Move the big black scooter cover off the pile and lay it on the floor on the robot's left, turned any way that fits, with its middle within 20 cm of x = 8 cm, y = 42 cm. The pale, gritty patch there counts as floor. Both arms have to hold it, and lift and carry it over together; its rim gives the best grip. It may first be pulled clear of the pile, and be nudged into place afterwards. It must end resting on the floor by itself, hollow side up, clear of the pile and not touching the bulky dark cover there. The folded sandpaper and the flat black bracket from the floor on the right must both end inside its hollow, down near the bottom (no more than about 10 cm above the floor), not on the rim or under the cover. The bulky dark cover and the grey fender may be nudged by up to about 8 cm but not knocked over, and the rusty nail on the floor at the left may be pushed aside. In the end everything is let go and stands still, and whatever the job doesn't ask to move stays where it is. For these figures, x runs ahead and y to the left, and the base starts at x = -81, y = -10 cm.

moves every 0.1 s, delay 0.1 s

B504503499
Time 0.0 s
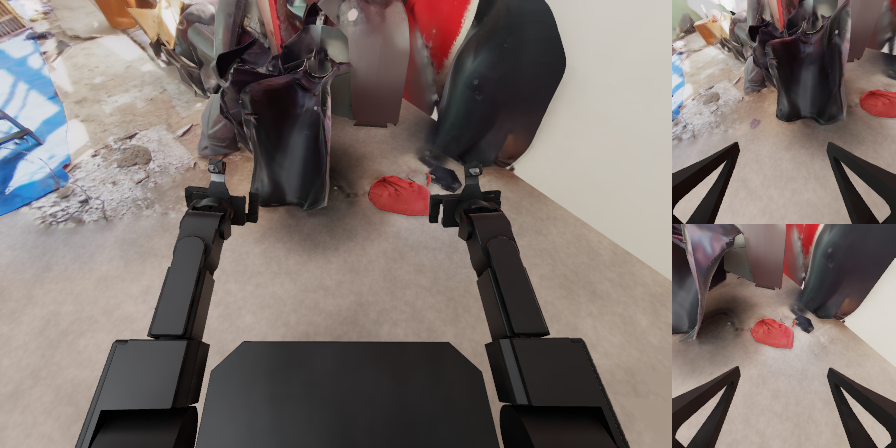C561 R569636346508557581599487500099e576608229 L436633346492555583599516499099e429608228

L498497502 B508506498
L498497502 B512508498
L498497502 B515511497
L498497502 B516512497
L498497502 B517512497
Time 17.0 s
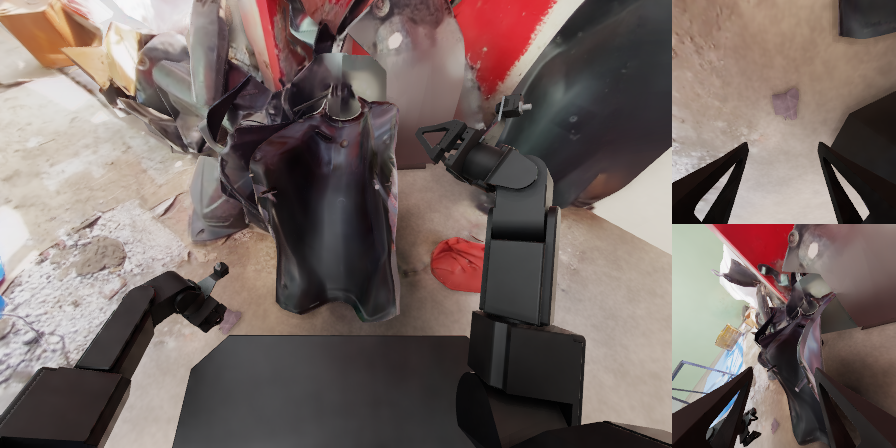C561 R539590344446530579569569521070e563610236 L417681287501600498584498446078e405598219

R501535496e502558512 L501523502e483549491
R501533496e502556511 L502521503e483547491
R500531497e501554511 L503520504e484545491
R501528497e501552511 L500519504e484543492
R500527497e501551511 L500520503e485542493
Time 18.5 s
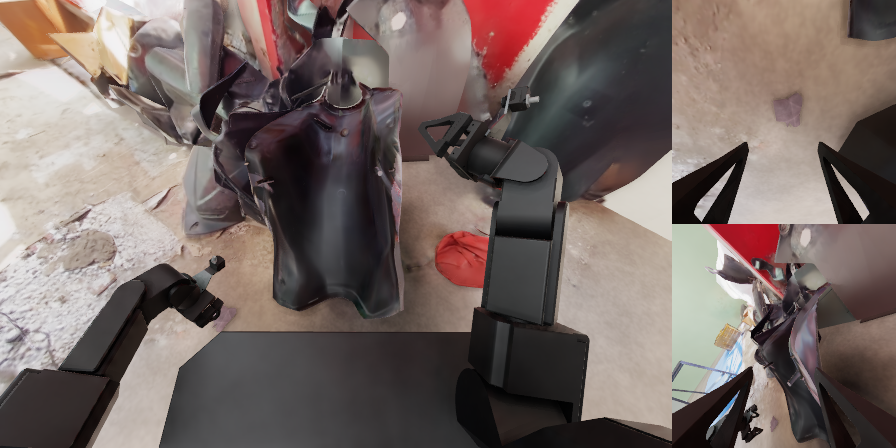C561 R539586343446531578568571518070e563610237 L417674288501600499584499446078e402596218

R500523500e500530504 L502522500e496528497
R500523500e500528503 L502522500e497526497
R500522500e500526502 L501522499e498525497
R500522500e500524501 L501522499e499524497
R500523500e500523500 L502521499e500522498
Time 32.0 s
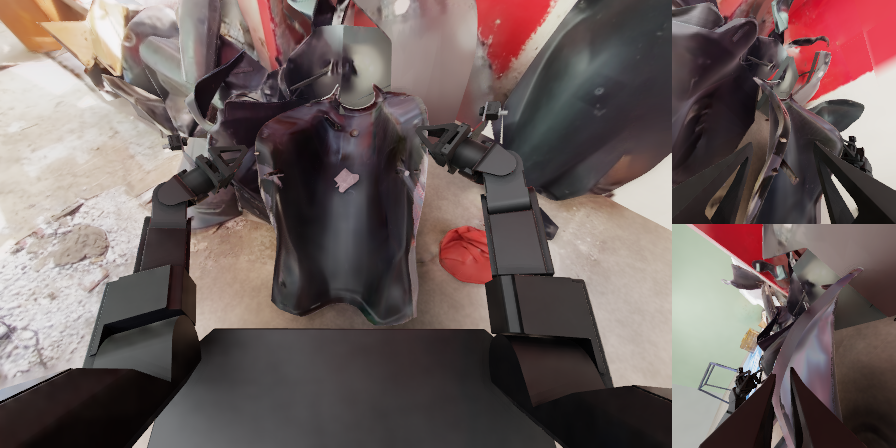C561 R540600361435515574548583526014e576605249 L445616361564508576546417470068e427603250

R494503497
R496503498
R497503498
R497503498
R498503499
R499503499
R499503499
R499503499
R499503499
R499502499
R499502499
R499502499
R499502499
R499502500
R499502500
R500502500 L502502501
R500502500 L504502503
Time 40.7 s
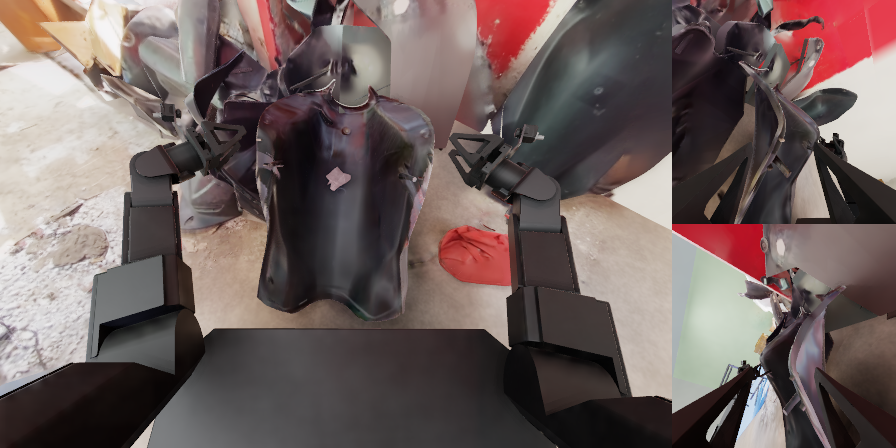C561 R557603355433503574536589529069e580605242 L448603360572515567547417468069e428602252

R498501497 L493504499
R498501497 L493503499
R498501497 L495503499
R498501498 L498503499
L499503499
L499502499
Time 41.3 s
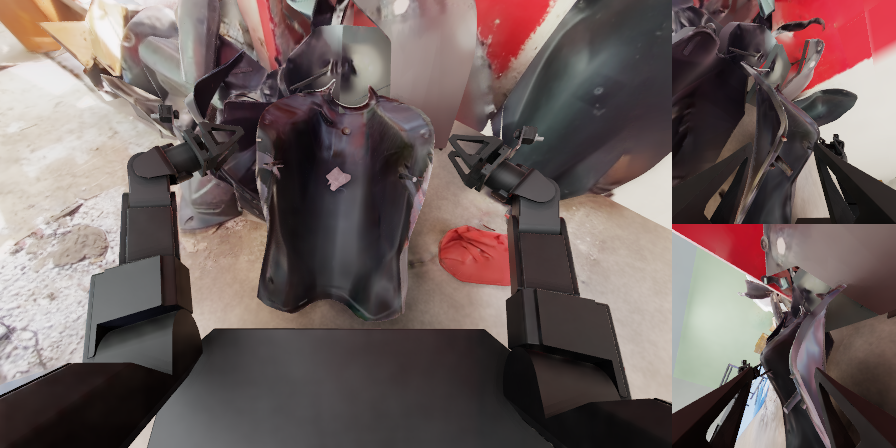C561 R556603354433503574536589530069e579606242 L447603360572515567546417469069e428602252

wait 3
R499500502 L502500502
R497500504 L504501504
R492499510 L510502509
R488498516 L516502513
R483496525 L525502520
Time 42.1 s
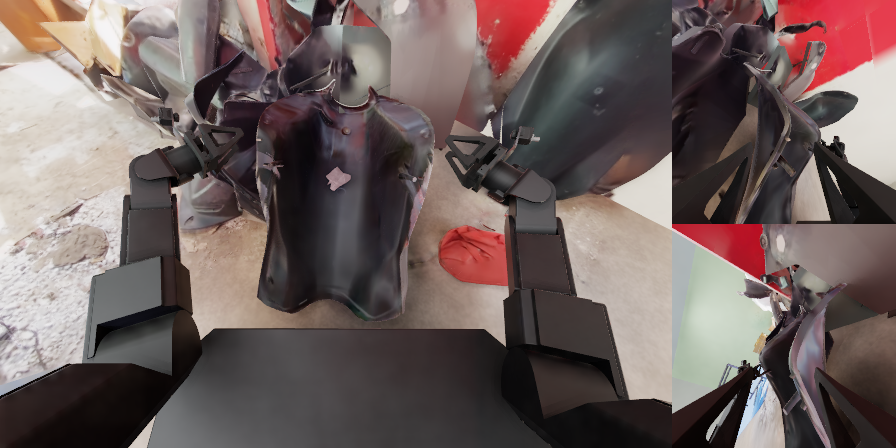C561 R554604355433503574537588529069e578606243 L446605361571515569546416471069e428602252

R480493532 L532500526
R481493529 L530502524
R484497523 L525504519
R491500516 L518505512
R495499513 L515502508
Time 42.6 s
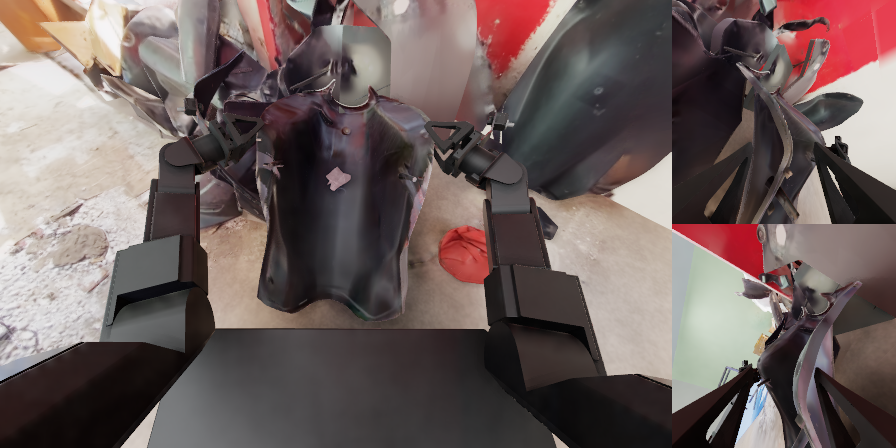C561 R546603364433503574536589529069e575604251 L455606370571515569546416470069e431600260

R498496510500500499460 L511500505499501500460
R499495508501500500460 L509498504500501500460
R500493507502500500460 L508497503501501501460
R502493507501500500465 L507497503501501501464
R501488506502500500480 L508493503502501501479
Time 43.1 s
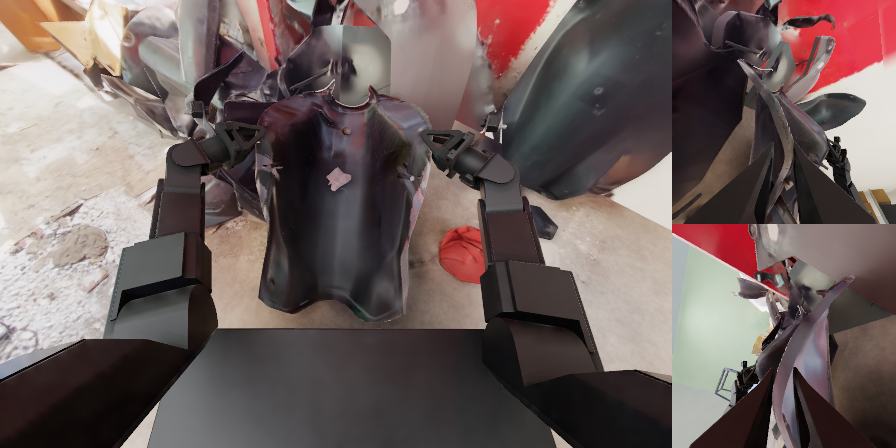C561 R545606366433505574537589527018e574604253 L457609371571516568546415473020e432600261

R501486506503500500486 L508492503502501501481
R501486506504500500486 L507491503502501500482
R501488505503500500486 L506491503502501500482
R501493503 L505493503
R501497501 L505497501
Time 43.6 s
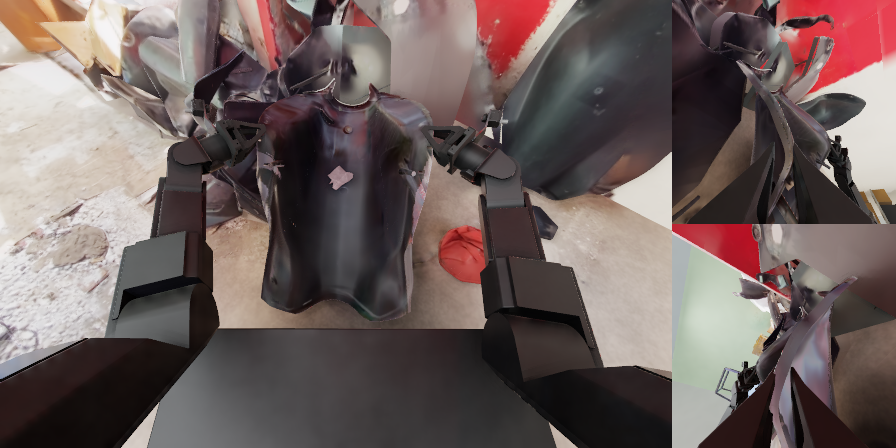C561 R545604367433504574537589528015e574603254 L457607371571516569546416472019e433600261

L504498501
L504499501
L503499501
L503500500
L502500500
hold
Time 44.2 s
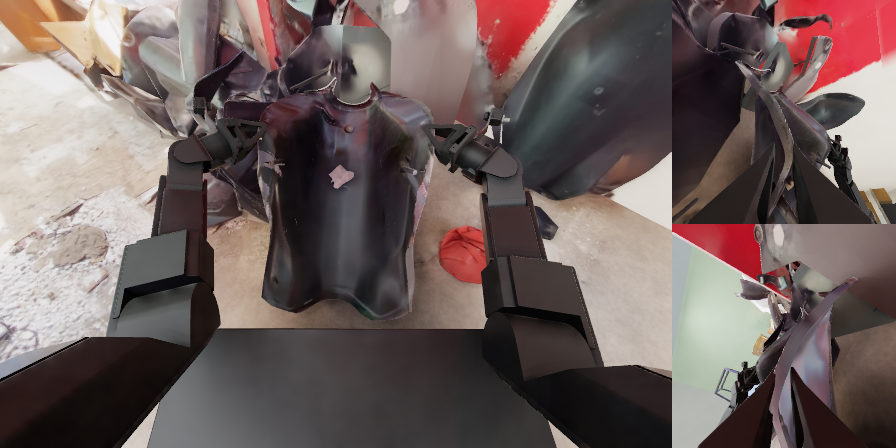C561 R545603367433504574537589528015e574603254 L458607371571515568546416471018e433599262

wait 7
R498500500 L501498500
R498498500 L501496499
R498493499499499501490 L500491498498500500490
R497489499498499501490 L499486498497500500490
R496482499498499501490 L499479496498499500490
R495477498497499502490 L498475495497499500490
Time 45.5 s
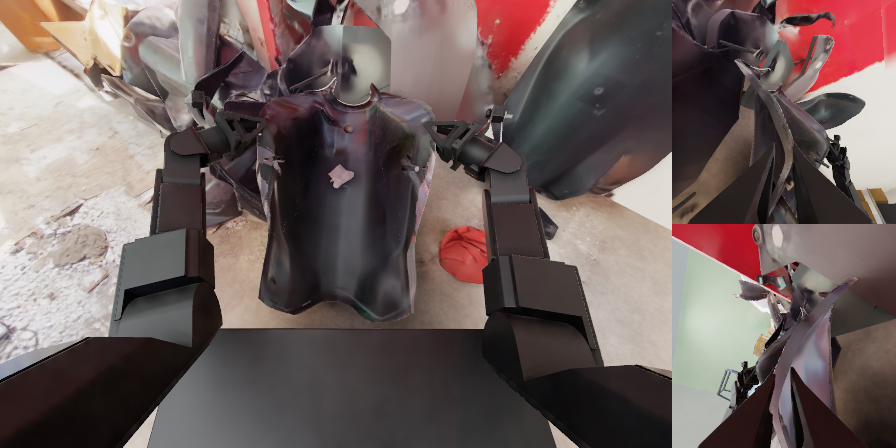C561 R546601367433506574536590525015e574603254 L458603371572519567546415475018e434600262

R493471498498499502490 L497468494498498500490
R492468498498498503490 L496463494498498501490
R492461498499498503490 L496457493499498500490
R493456498500498502490 L498451493500498500490
R494450498502497501490 L499447492502497499490
